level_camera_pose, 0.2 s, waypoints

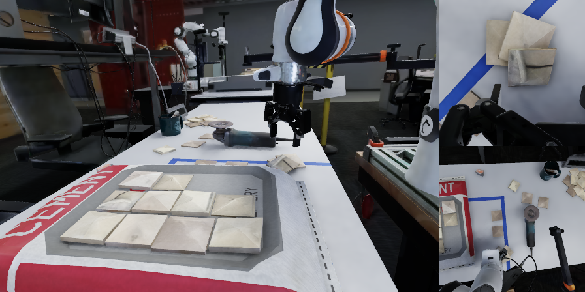R 170 220 677, -2 100 8, 51 8 -86, 88. Camera 310, -2 31 95, 100 6 0
R542555419498600508551508414088

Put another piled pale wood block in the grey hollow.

R542555420498600509551509414088
